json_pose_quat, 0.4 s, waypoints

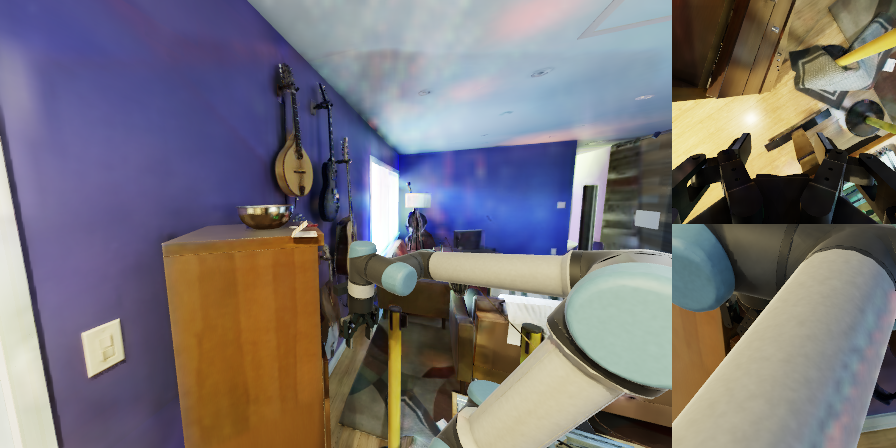R 346 -56 271, 8 -7 -99, -55 -83 2, 65. Camera 139 600 707, 38 -92 -12, -93 -38 -3
{"arm": {"position": [0.346, -0.056, 0.271], "rotation": [0.024, 0.956, -0.288, 0.048], "gripper": 0.065}}

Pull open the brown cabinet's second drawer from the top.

{"arm": {"position": [0.359, -0.079, 0.233], "rotation": [0.043, 0.972, -0.212, 0.093], "gripper": 0.055}}
